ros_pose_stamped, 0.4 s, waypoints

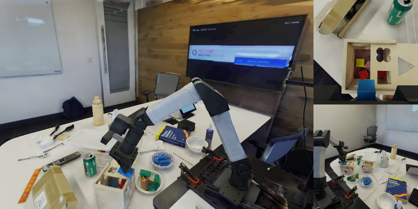R 349 287 197, 36 26 -90, 58 -81 -1, 27. Camera -91 567 678, 66 -67 -34, -70 -71 4
pose: {position: {x: 0.3488, y: 0.2874, z: 0.1973}, orientation: {x: -0.928, y: -0.296, z: -0.215, w: 0.073}}
gripper: {position: 0.0273}

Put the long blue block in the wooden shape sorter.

pose: {position: {x: 0.3533, y: 0.2977, z: 0.2081}, orientation: {x: -0.927, y: -0.286, z: -0.230, w: 0.074}}
gripper: {position: 0.0209}
